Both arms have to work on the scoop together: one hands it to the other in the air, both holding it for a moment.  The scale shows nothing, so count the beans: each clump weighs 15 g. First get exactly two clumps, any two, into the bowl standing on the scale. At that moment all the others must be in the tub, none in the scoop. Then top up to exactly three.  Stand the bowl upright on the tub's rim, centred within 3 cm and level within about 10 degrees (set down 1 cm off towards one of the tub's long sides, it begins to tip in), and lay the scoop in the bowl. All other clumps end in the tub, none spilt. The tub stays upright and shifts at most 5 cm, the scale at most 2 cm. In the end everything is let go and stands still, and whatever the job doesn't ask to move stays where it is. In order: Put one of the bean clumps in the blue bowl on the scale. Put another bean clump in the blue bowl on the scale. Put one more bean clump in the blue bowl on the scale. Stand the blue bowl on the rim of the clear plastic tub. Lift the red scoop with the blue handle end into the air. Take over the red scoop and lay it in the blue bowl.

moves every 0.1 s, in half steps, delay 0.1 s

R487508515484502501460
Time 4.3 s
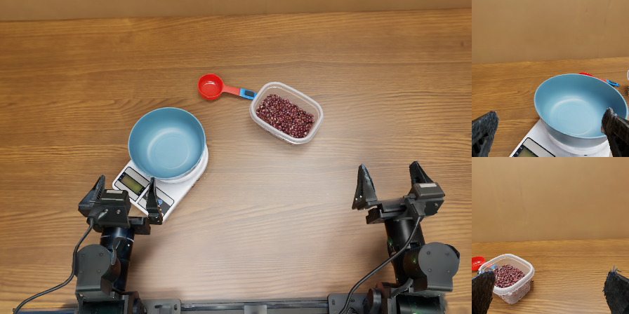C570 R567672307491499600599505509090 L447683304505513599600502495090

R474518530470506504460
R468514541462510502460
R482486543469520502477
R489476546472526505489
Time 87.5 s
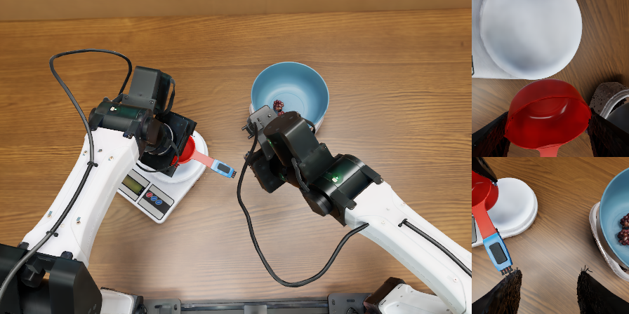C570 R507682315459577548577501564044 L472690321523595522542470586062

R460502469518460496500 L510486503505506496490
R465502470515462496500 L509486504504504498490
R470500474512468496500 L509486504506504499490
R480496483510478497500 L508486503506504499490
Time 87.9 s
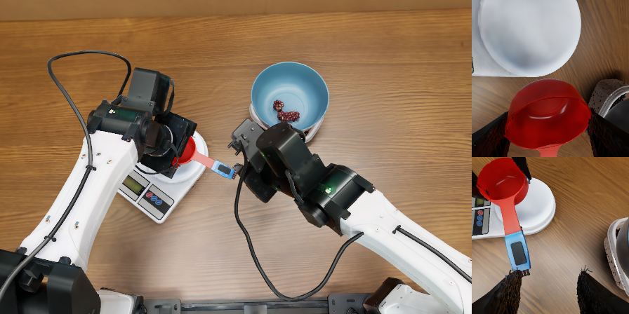C570 R502683312452575546563494577044 L472690321524595522542470585062

R482496485508480499500 L507486505506504499490
R483498486507482500500 L504486505
R482500485507482500500 L504488505
R482500485506482499500 L504490505
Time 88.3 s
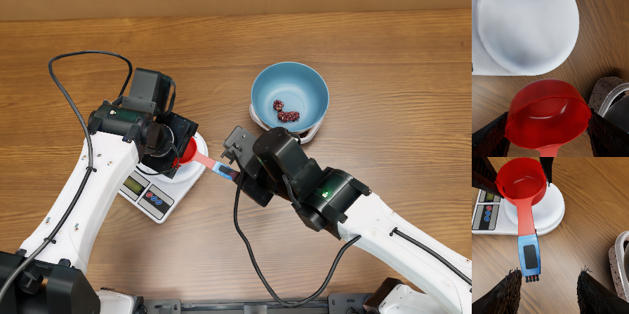C570 R499684310448573544556490582044 L473689321524594522544469584062

R482498485506482499500 L501492506
R483498486506484499500 L501494506
R488500489504488501500 L501494506
R493502493502492501500 L501494506
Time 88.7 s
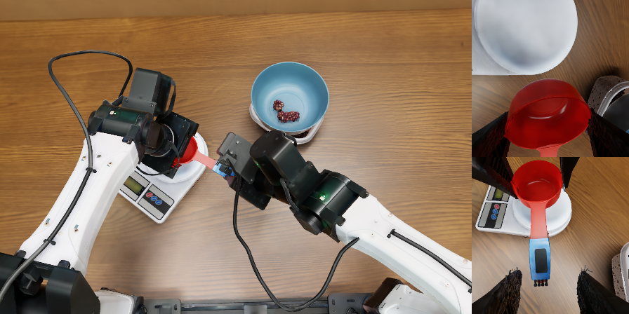C570 R497683309446572543550487585044 L473689321525594523544468584062

R495500494 L499494504
R495498497 L500496503
R495496497
R495496497
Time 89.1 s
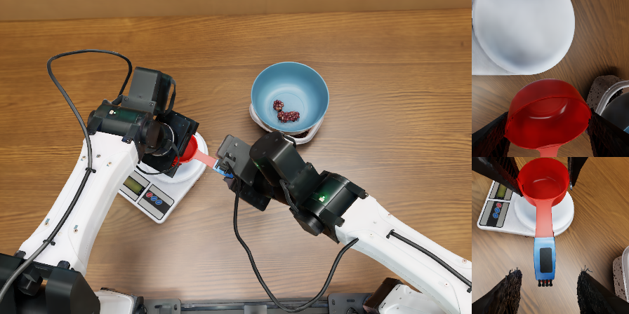C570 R497684308445572542548486586044 L473688322525594523544468584061

R497496498
R497496498
hold
hold
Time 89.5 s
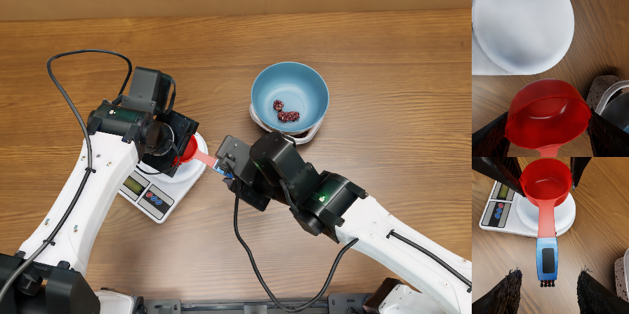C570 R497684308445572542548487587044 L473688322525594523544468584061

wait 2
R487508508
R478516514
R474528516
R484528513
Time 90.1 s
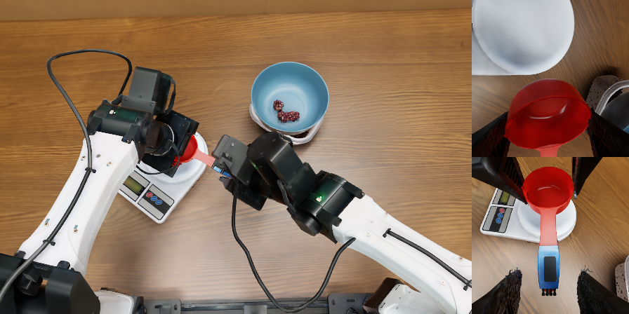C570 R494684309443571542547486587044 L473688322525594523544468584061

R486522512
R486516517
R484518516
R486518517
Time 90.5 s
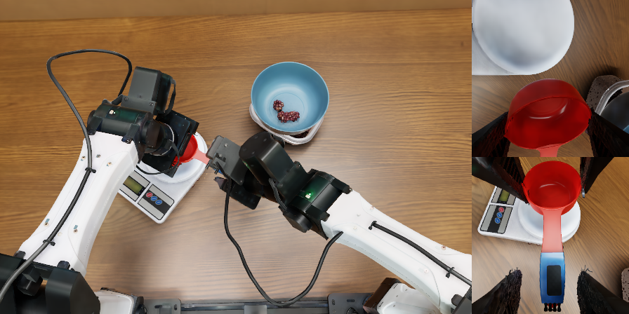C570 R492688309443571541546487588044 L473688322525594523544468584061

R486512517
R485512518
R485508518
R487504515
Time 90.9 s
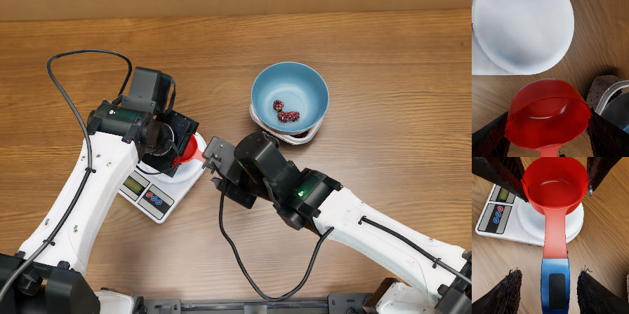C570 R490691310444572540545487588044 L473688322525594523544468584061

R490496515503506502500
R491494516502506504500
R495496514502506501500
R498500513500506500500
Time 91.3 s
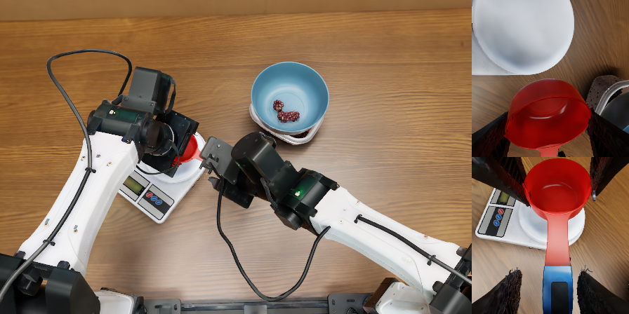C570 R489690310442571540545487588044 L473688322525594523544468584061

R498500513500506500500
R498500513
R499498512
R500496507
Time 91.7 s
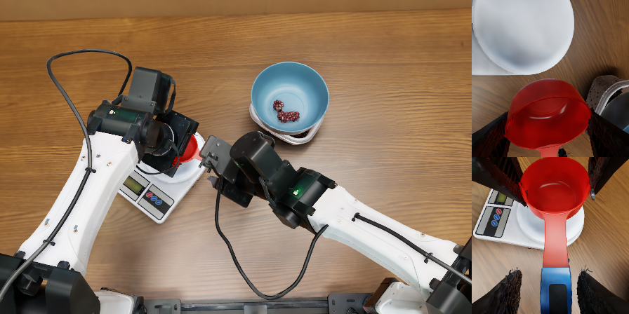C570 R489691311443572541547487588044 L473688322525594523544468584061

R501496506
R500498503
hold
hold
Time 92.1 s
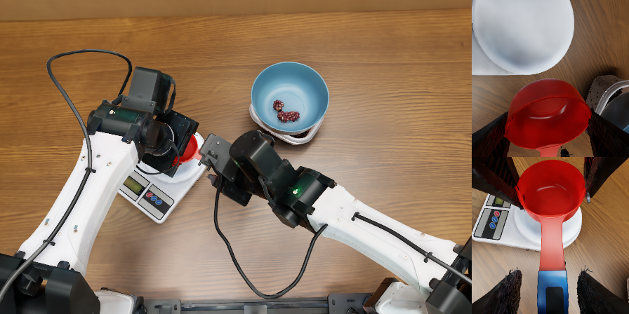C570 R489690312443571542547487587044 L473688322525594523544468584061

R502500501500500500460
R502500501500500500460
R500500500500500500478
R500500500498500499479
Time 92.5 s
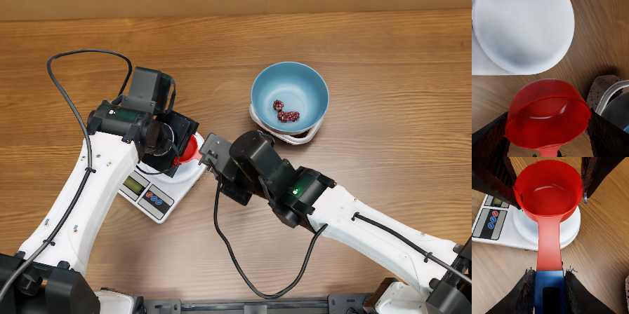C570 R489690312444571542548486587021 L473688322525594523544468584061

R498500499497500500479
R498500499499500502479
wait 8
L500500500498498499529
L500500500498498499529
L500500500500500500517
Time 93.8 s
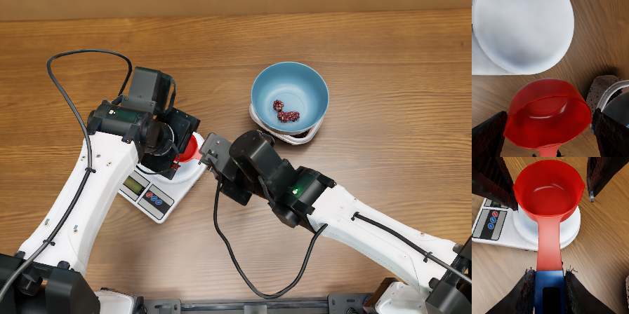C570 R489690312444571542548487587021 L473688322525594523544467584080

hold
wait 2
L480480491
L462458485500504503500
L454444485502506504500
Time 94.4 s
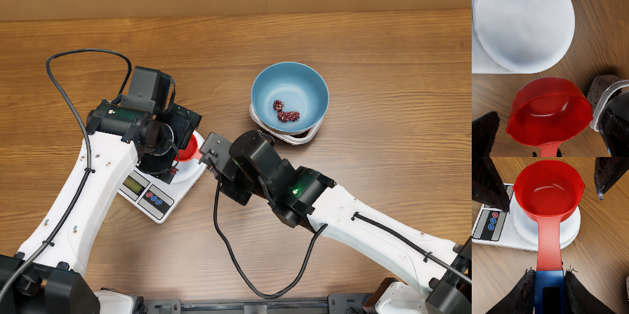C570 R489690312444571542549487586021 L472687321525594522543469584088

L450454494508514516500
L449474496509524526500
R511490505496512499490 L442492496506530536500
R521478512492526501490 L431496498507532542500
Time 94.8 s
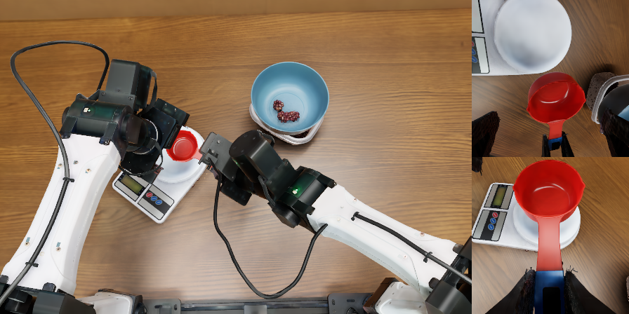C570 R489690312444571542549487586021 L467679319522595524550468580088

R528464520489540502490 L425496498509534546500
R529448528491548506490 L423494497509534546500
R531440532491554509490 L422494496508534547500
R536438533493556510490 L420498492507534549500
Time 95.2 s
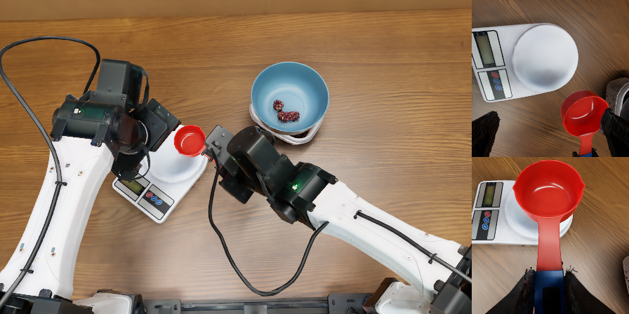C570 R492689313452576544560492579021 L458678320509596527567474569088

R539436532493558510490 L418502491504534550500
R540436533493558510490 L419506487504534550500
R540436533495558511490 L419512487501532550500
R539442535495558511490 L420514485499532550500
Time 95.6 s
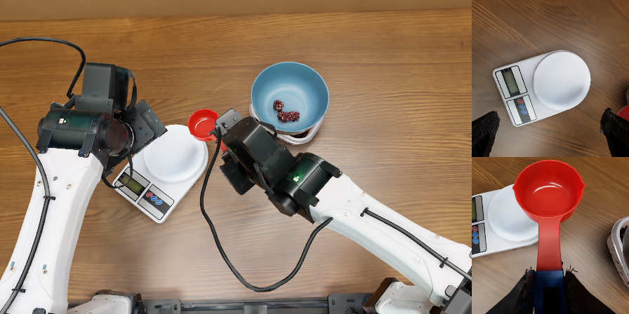C570 R496682316462579549578498563021 L449675320495594535581483556088

R541450536494558508490 L439518486495524538500
R543458540493560507490 L459520486492514526500
R544470541491560506490 L473522486490508517500
R546476542489560505490 L478522487491504513500
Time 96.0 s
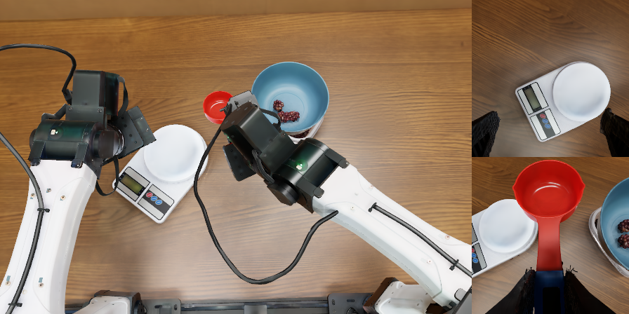C570 R500675320473581553590503542021 L443674320486591539589494546088

R545478544491558506490 L480522486492500511500
R544478546492558504490 L482522487491500509500
R545482544492558504490 L485516490494498505500
R545484544492558504490 L489510495
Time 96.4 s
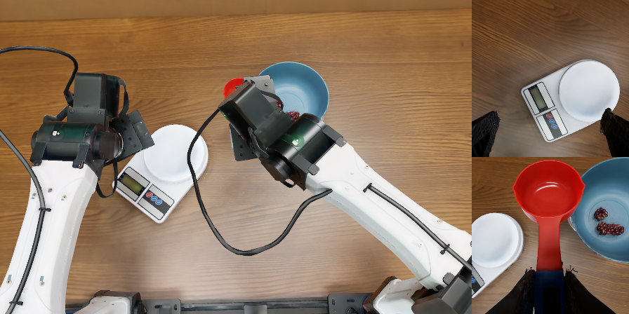C570 R506672326487585551599507515021 L441676319483592537589499545088

R545486544492558504490 L495508497
R545488544493558503490
R544492546493558503490
R545496547493558503490
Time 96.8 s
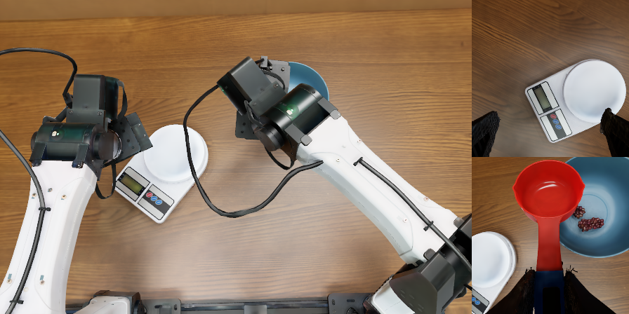C570 R510671331497588547599508492021 L440677318482592536589500545088

R547496548493558503490
R547496548494558501490
R543500543494556501490
R539506538494556501490
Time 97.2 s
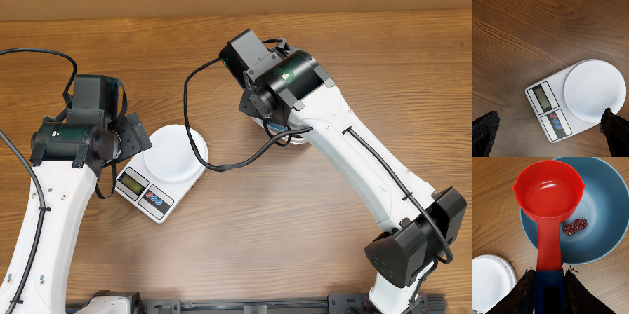C570 R516671338508592539593507464021 L440677318482592536589500545088

R535522530492544497490
R530532526492532494490
R529534518493522493490
R523530509494514491490
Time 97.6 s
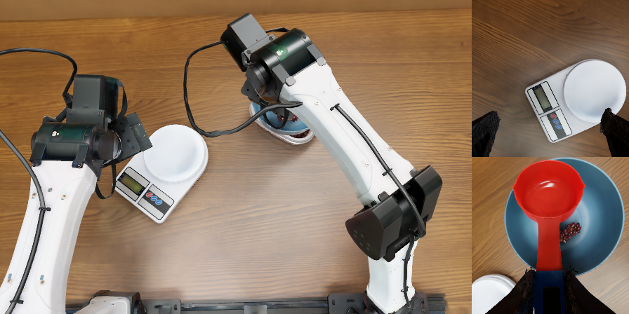C570 R518675342513594533586505450021 L440677318482592536589500545088

R519524504494510491490
R517524500494508491490
R516524502496508492490
R517522500496506492490
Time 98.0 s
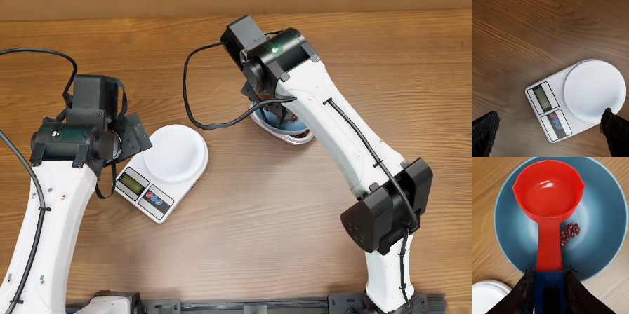C570 R519679343516594530585502447021 L440677318482592536589500545088

R520524497494506491490
R520530497493506490490
R520530497493506490490
R520528497494506491490
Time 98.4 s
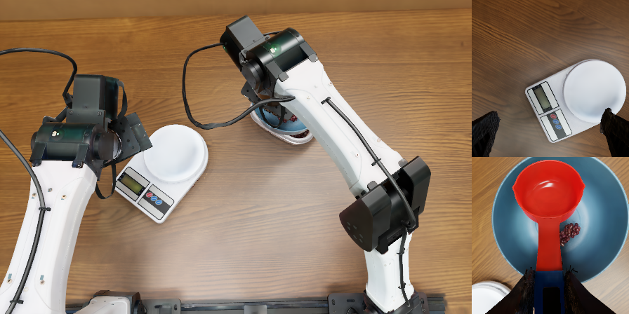C570 R518680343516594529585502447021 L440677318482592536589500545088

R520522497494506491490
R520518497496506492490
R518516498496506492490
R520516497496506492490
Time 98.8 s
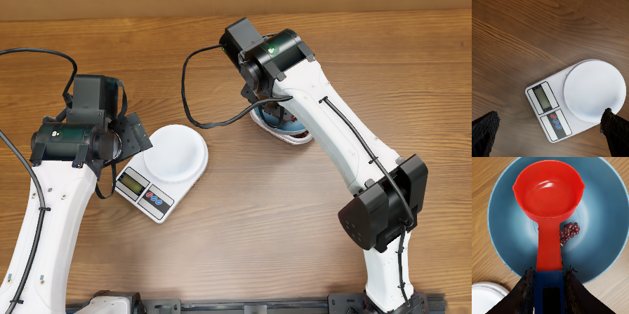C570 R519681343517595528585500447021 L440677318482592536589500545088

R517514497497506493490
R514510498497504493490
R510504500
R506500502
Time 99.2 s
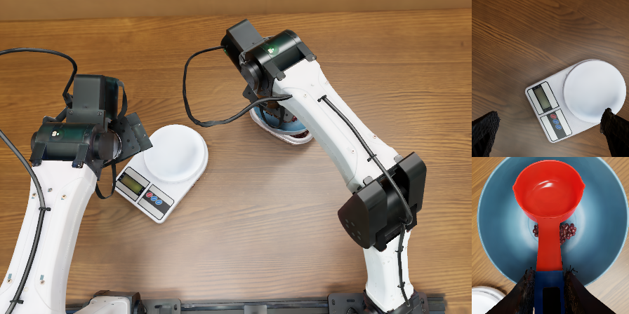C570 R520683343519595526584498445021 L440677318482592536589500545088

R504498501
R502494501
R500496500
R500496500
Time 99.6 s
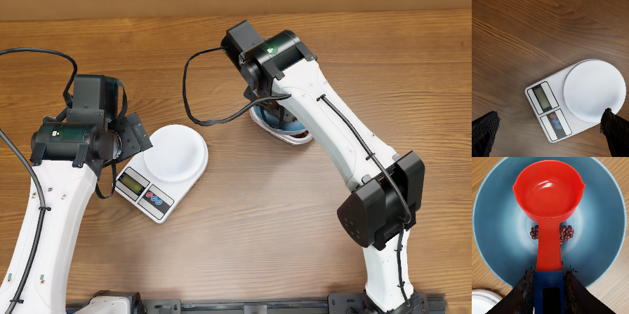C570 R521683343521594526583497445021 L440677318482592535589500545088

R500496500
R498496499
R498496499
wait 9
R499512502
R497526500503500502490
R500528497
R501522496
R498510499
R498508499505500503490
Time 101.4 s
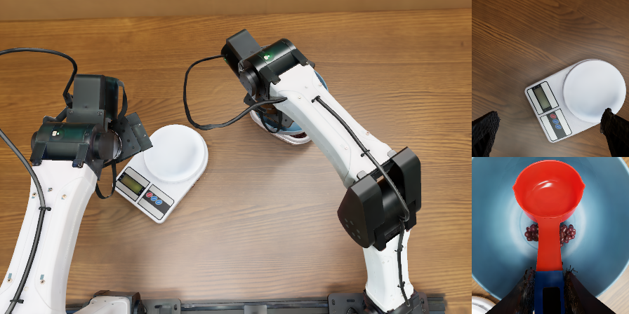C570 R521689343522594525583495445021 L440677318482592535589500545088

hold
R498498499
R497498500505500503490
R497498500505500503490
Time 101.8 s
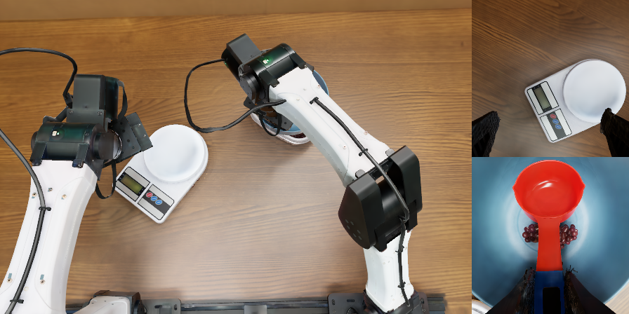C570 R521692343522595525583495445021 L440677318482592535589500545088

R498500499
R498502499
hold
R498496499
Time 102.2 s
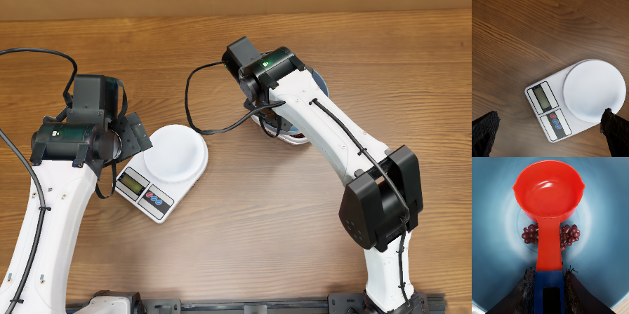C570 R521694343521594525583496445021 L440677318482592535589500545088

R498496499
R498496499
R498496499
R498496499
R498494499
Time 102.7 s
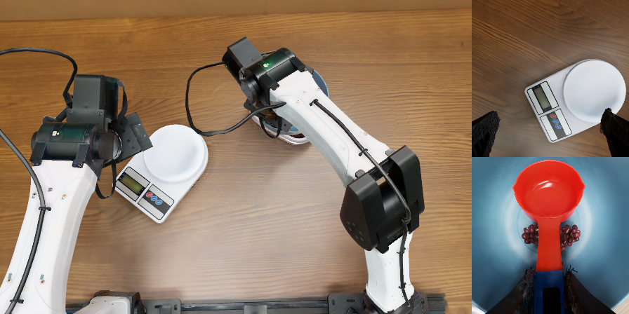C570 R521694343521594526583497445021 L440677318482592535589500545088

R498494499
R498496499
R498496499
R498496499
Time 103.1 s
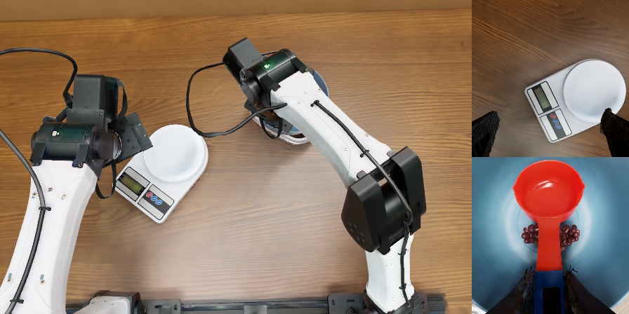C570 R521693343521594526583497445021 L440677318482592535589500545088

hold
hold
hold
R497500500500500500529
R499500502500500500529
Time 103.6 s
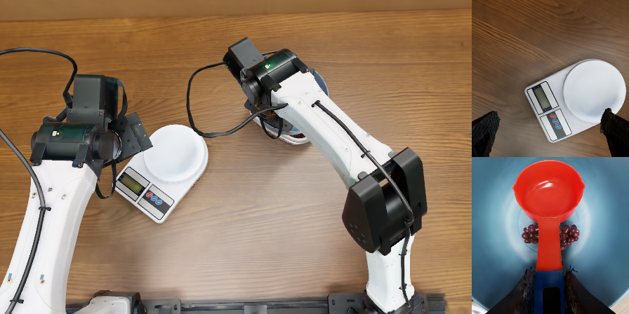C570 R521693343520594527583497445023 L440677318482592535589500545088

R499500502500500500523
hold
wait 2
R493466490502500501500
R487434481503500502500
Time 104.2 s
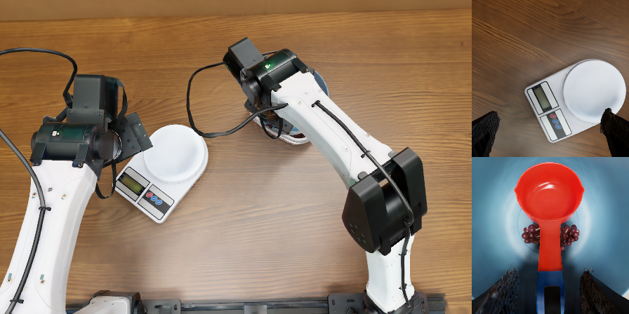C570 R521693342521594526583497444049 L440677318482592535589500545088

R479404478508500506500
R467390477513500506500
R473420483511498505500
R482458494508500503500
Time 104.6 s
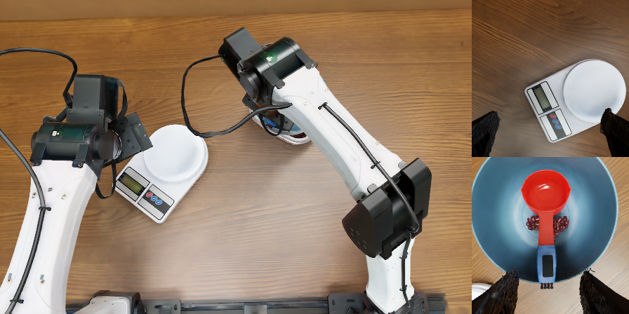C570 R518678339518594529583501444049 L440677318482592535589500545088

R496488499
hold
hold
hold
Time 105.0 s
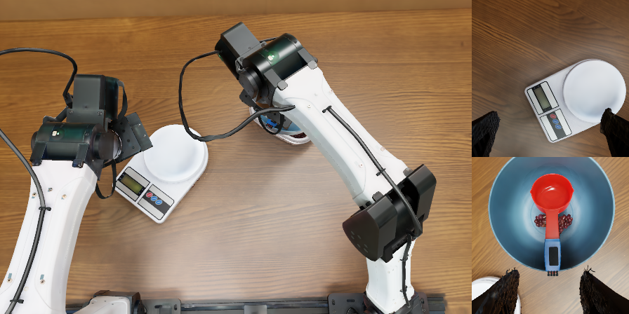C570 R518676339518594530583502444049 L440677318482592535589500545088

R497504500
R496506499
R496508499
R497508500
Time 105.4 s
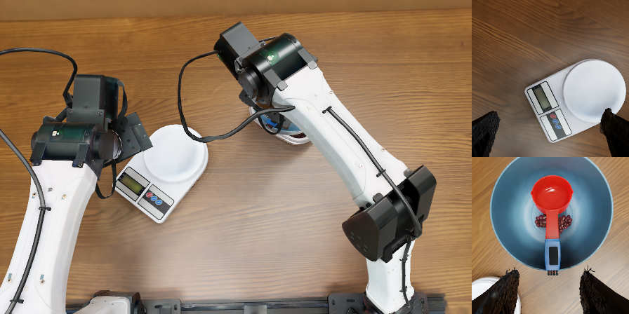C570 R518675338518593531583502444049 L440677318482592535589500545088

R499510502
R499510502
R500506500
hold
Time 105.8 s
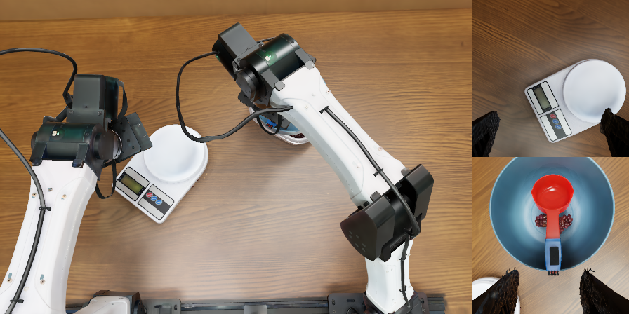C570 R518676339519593530583501444049 L440677318482592535589500545088

hold
hold
hold
hold
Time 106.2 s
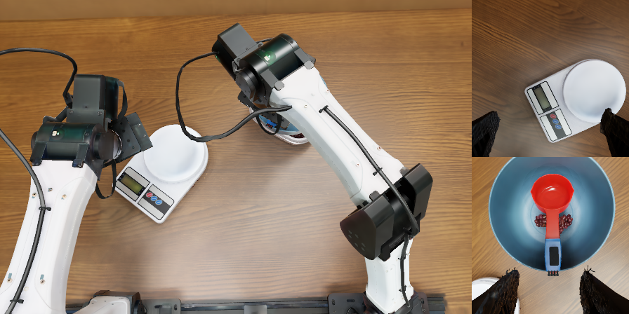C570 R518676339519594530583501444049 L440677318482592535589500545088

hold
hold
hold
hold
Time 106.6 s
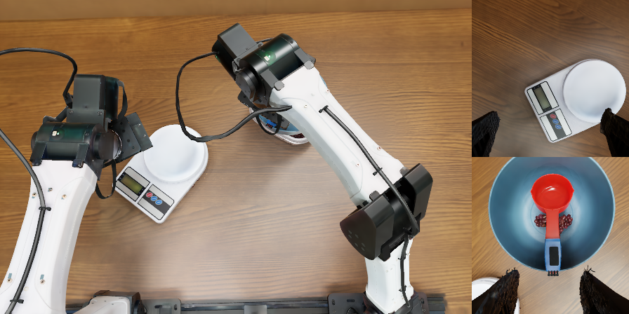C570 R518676339519594530583501444049 L440677318482592535589500545088

hold
hold
hold
hold
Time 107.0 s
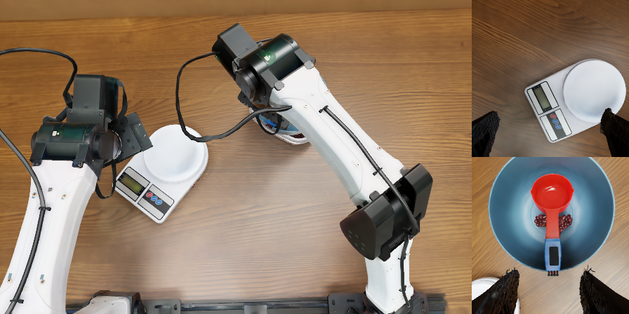C570 R518676339519594530583501444049 L440677318482592535589500545088

done
